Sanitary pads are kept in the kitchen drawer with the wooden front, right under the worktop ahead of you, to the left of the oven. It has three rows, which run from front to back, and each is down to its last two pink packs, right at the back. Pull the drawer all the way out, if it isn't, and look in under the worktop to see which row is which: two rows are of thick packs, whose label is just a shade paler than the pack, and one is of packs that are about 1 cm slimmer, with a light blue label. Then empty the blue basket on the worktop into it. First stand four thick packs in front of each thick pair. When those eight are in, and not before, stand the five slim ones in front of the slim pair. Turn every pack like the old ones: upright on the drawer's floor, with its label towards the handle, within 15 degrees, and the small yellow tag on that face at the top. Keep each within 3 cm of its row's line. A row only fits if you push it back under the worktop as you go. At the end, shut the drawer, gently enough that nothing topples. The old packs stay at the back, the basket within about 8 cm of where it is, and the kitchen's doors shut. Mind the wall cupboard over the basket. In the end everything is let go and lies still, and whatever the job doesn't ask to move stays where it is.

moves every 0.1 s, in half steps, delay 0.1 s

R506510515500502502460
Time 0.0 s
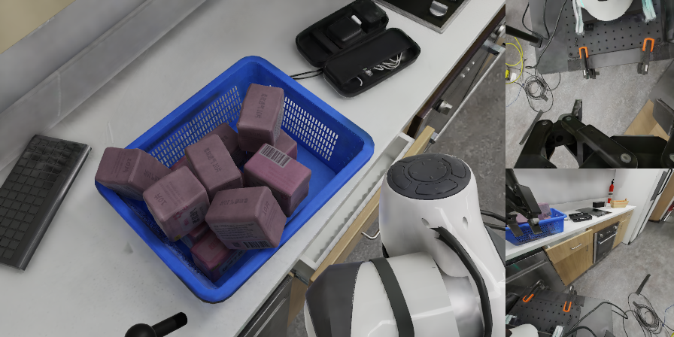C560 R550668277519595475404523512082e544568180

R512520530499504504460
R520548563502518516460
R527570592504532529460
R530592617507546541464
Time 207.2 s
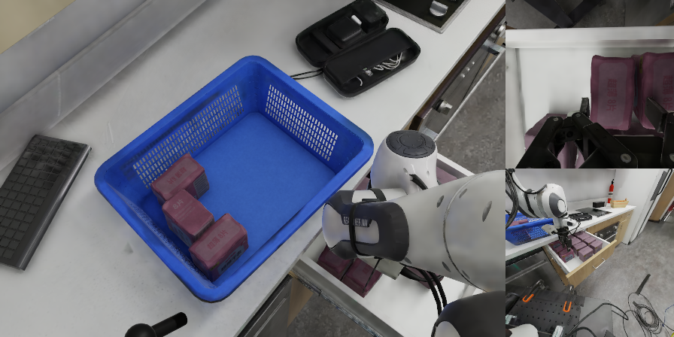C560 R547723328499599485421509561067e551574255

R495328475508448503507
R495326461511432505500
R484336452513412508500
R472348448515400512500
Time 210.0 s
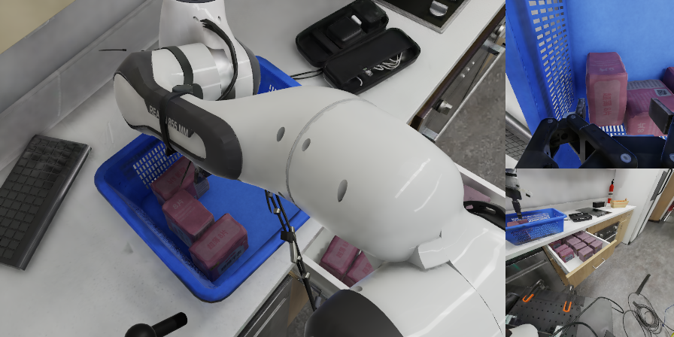C560 R458681356482597481569499428075e531587269

R487514510
R487516508
R489516507
R491512505
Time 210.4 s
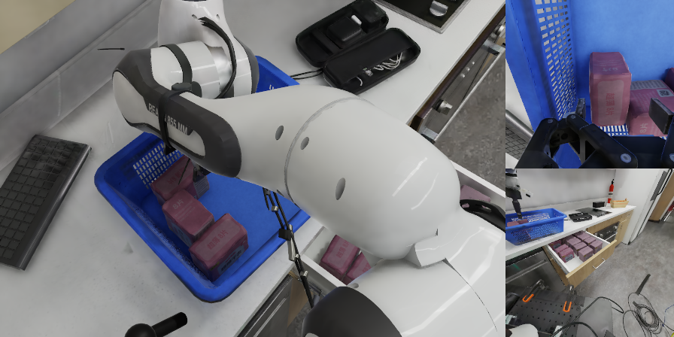C560 R457682357482596481570499429075e531589270

R497508506
R499502506
R501498504
R504496502
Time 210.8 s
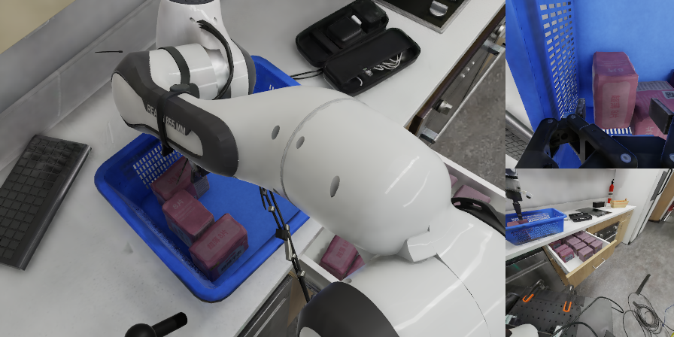C560 R456683358481596480571499429075e530590271

R504498501
hold
hold
hold
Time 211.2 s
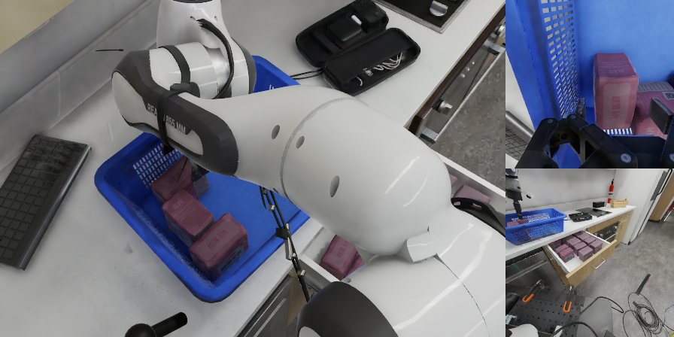C560 R456683358481596481571500429075e530590271

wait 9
R501506494500496500500
R503516490500490500500
R501528490500490500500
R499536490500492500500
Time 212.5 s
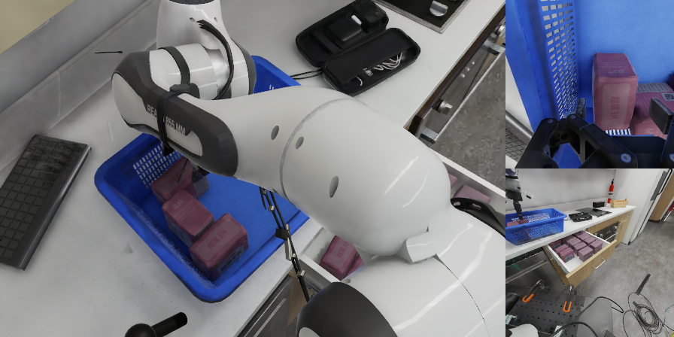C560 R457684358482596480572499431075e530590271

R497544494
R492548499
R490550503
R487550504
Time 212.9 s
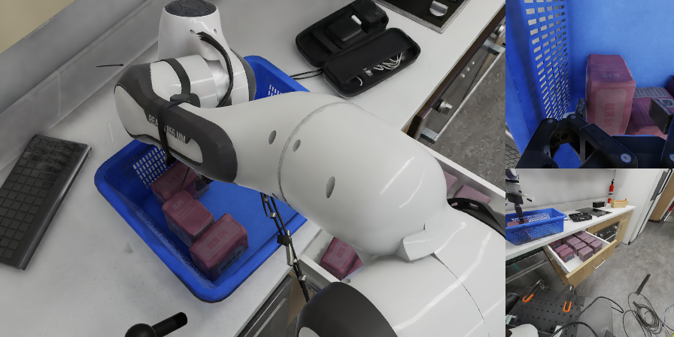C560 R458688355484596479574498433075e530590271

R487542506
R485532508
R485522508
R485514510
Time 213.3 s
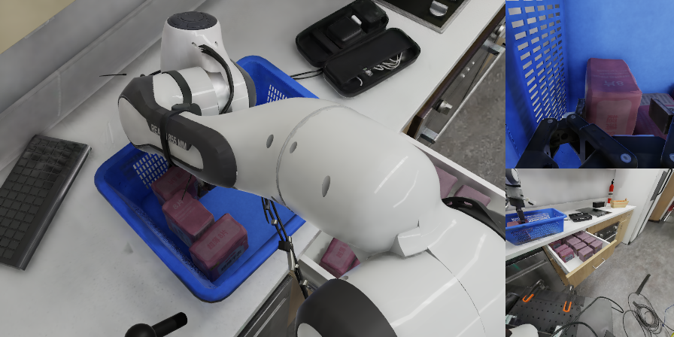C560 R458693355484596479574498433075e530591272

R485510510502500502460
R484508512502500502460
R485508510501500504460
R485508510501500504460
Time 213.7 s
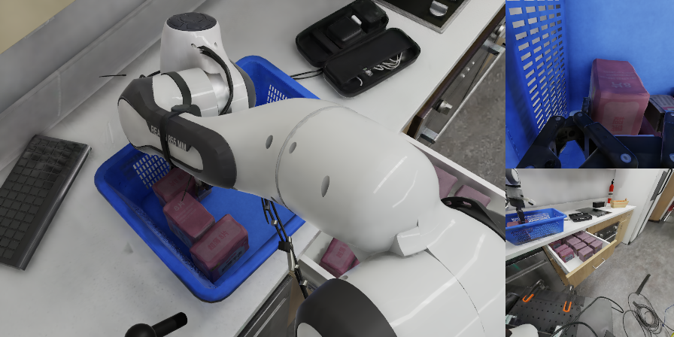C560 R458693355484597480575498433060e530591272

R489488511502506502460
R492468513504512502460
R505448525506540501460
R520430533510564497460
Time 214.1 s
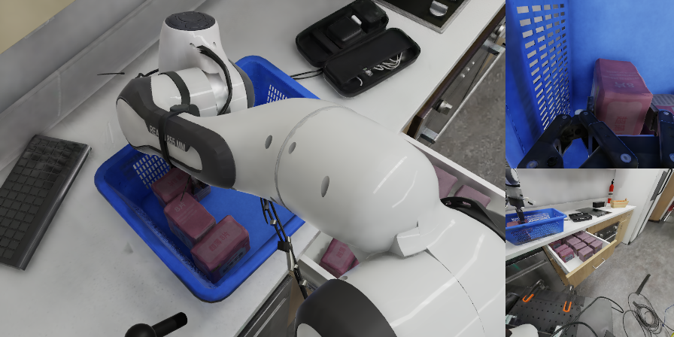C560 R457692356483597481573499431053e530591271

R544420536513596494490
R563418528513616492490
R585420511511628489490
R601424497509632489490e515414397
